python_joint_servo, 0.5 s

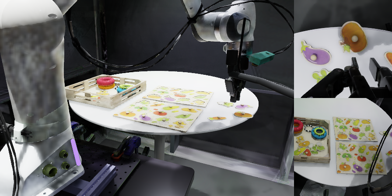R joints -34 42 2 -94 -7 136 -95, 581 -373 66, -2 -5 -100, -93 36 0, 27. Camera -346 -408 371, 86 38 -33, 40 -92 0
arm.servo_j([-0.588, 0.731, 0.027, -1.644, -0.129, 2.376, -1.650])
arm.gripper.move(0.027)

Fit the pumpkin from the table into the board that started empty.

arm.servo_j([-0.648, 0.803, 0.059, -1.539, -0.085, 2.323, -1.747])
arm.gripper.move(0.026)
